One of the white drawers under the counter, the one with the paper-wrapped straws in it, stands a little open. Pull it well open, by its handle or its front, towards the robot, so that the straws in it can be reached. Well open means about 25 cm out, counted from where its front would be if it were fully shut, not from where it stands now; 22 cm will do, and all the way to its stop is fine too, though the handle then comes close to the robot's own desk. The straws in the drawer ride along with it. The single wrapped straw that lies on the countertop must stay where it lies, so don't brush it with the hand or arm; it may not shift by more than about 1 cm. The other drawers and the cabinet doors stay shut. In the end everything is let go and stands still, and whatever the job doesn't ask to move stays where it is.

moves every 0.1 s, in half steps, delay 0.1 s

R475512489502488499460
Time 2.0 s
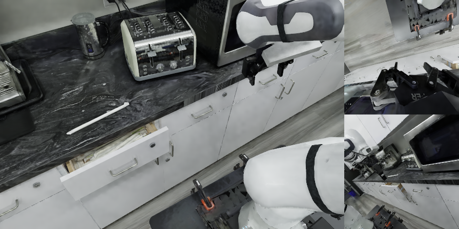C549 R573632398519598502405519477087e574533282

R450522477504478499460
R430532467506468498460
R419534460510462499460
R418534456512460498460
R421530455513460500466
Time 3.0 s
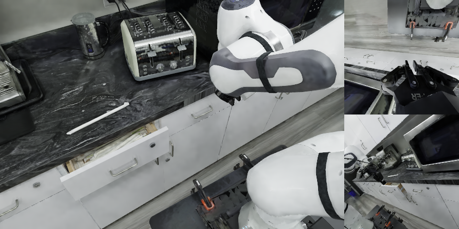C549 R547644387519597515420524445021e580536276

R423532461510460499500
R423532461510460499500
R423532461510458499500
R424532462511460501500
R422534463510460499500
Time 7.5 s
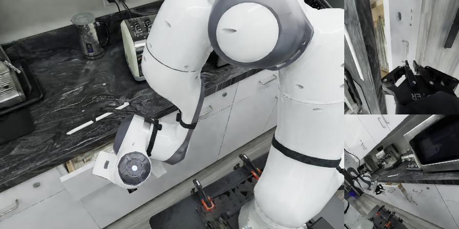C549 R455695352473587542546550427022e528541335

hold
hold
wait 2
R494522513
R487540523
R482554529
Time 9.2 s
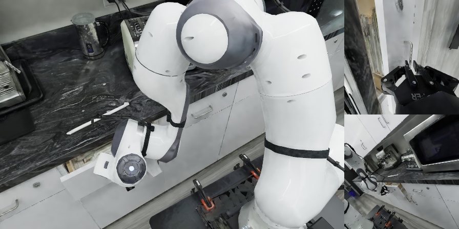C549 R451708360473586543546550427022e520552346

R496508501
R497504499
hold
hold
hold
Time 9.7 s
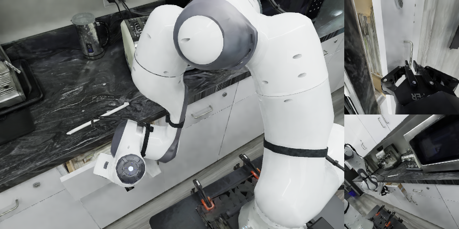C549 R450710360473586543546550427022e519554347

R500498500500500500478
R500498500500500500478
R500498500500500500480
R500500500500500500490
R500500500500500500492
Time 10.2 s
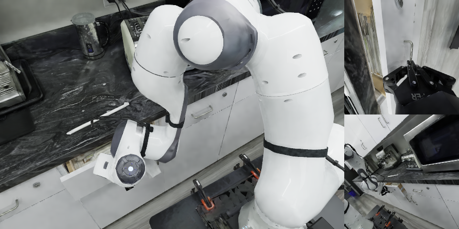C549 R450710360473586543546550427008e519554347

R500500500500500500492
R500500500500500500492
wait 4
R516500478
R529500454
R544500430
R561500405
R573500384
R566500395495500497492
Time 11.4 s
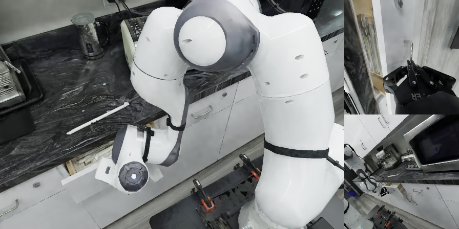C549 R452709356473585545545552428008e519553345

R567500393493498498492
R567498393493498498492
R567498393495500497492
R559498406495500497492
R556498411495500497492
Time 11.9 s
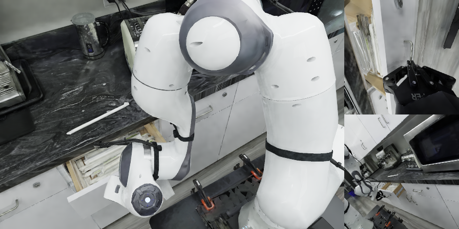C549 R461710342473585544545552428008e519550339

R551498419495500497492
R547498427495500497492
R541498435495500497492
R537498441494500496492
R535498448494500496492
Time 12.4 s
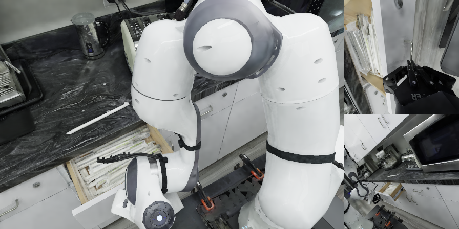C549 R467710333472585544545552428008e518548335

R532498451494500496492
R531498454
R531498454
R531498454
R528498457
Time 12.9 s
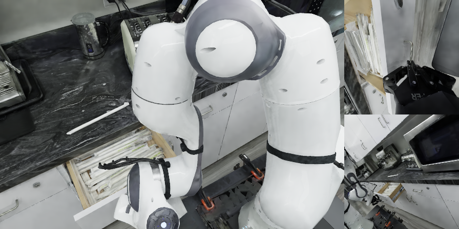C549 R469710329472586544545552427008e518547334

R525498462
R523498467
R521498470
R519498470
R518498473
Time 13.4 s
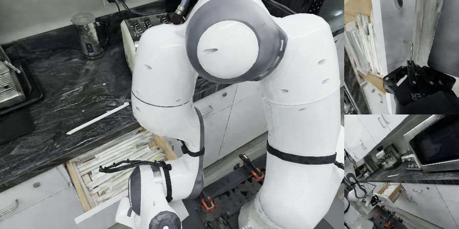C549 R470710327472586543545551427008e518547333

R514498480
R507498489
R503498497
R499498503
R499498504
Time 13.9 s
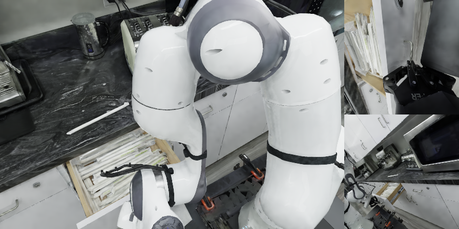C549 R473710324473587542546550427008e518547332

R499498504
R499498504
R499498504
R499498504
R497498505
R497498505
R497498505
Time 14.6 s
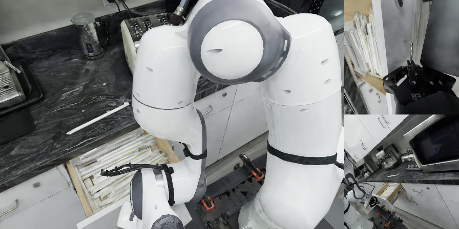C549 R473710323474587541546549426008e518547332

R499498504503500501514
R499498503503500501510
R510462486503500501510
R520428472
R524386466
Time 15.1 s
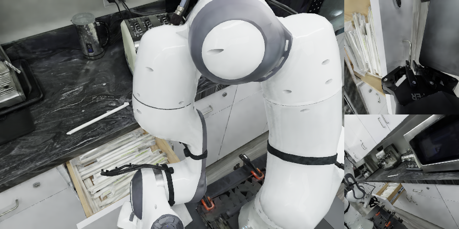C549 R473709322475588540546548425018e521545330

R526354470507498502500
R521344495512496504540
R515344518515496506540
R512384534517496507540
R510426537517496507540
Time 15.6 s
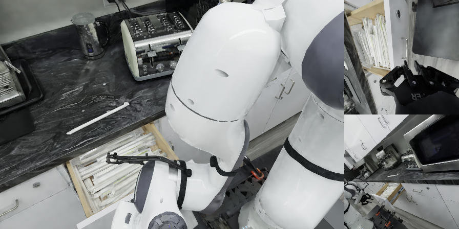C549 R475688313476590537546544423034e541532309

R512462530514496504540
R513488521508498499540
R511500513505500496530
R508504510505500496521
R505504509505500496512
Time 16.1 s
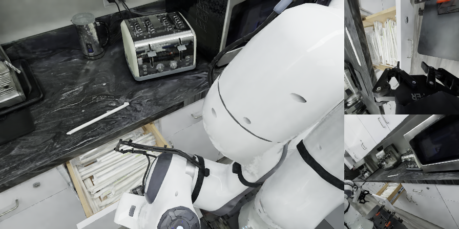C549 R476681316472587541545549426079e554529298

R503502509
R501502508
R499502504
hold
hold
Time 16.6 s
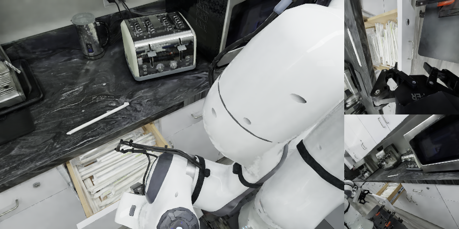C549 R477681317473586543546550427086e554529298

hold
hold
hold
hold
hold
R496498499
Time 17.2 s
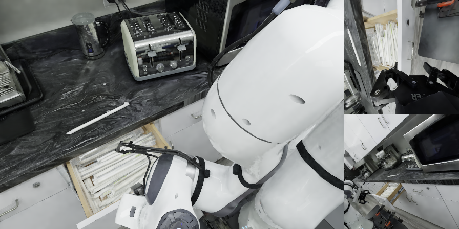C549 R477681317474586543546550427086e554529298

hold
hold
hold
hold
hold
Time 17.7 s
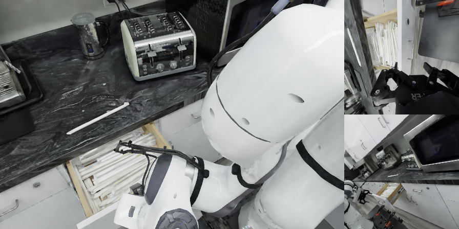C549 R477681317474587543546550427086e553529298

hold
hold
hold
hold
hold
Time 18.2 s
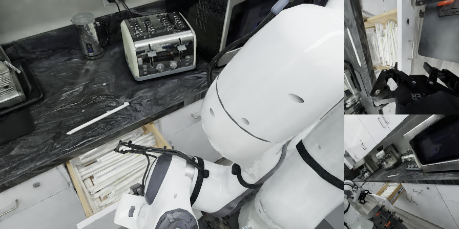C549 R477681317474587543546550427086e553529298

hold
hold
hold
hold
hold
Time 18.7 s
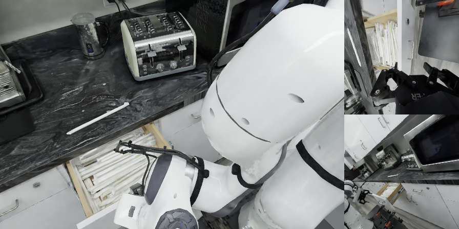C549 R477681317474587543546550427086e553529298

done
